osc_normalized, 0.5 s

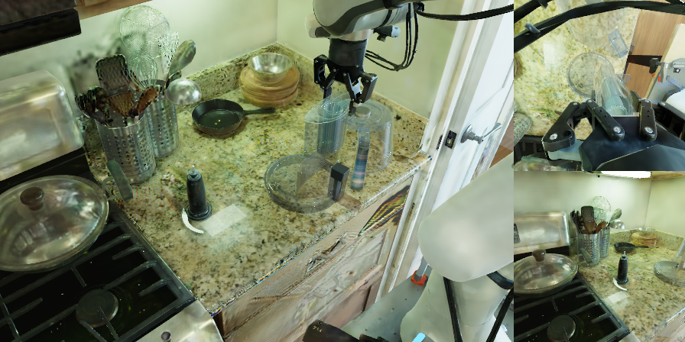R 416 -111 256, 0 1 -100, -98 -18 0, 64. Camera -137 531 797, 60 -45 -66, -60 -80 0

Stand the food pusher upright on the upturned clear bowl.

[0.056, -0.234, 0.002, -0.001, 0.004, -0.515, 0.45]
